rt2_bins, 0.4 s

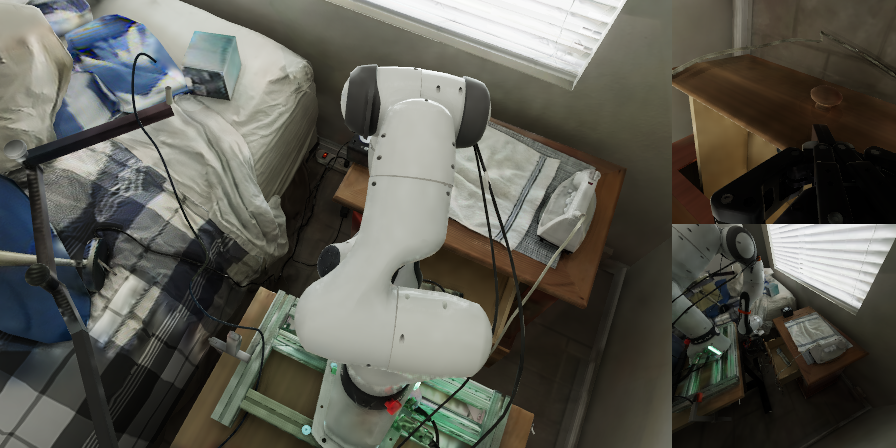R 226 -26 166, 16 -57 -81, -9 80 -59, 0. Camera -202 -3 1433, 41 17 -89, 40 -92 1

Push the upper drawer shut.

0 173 127 126 119 92 138 255
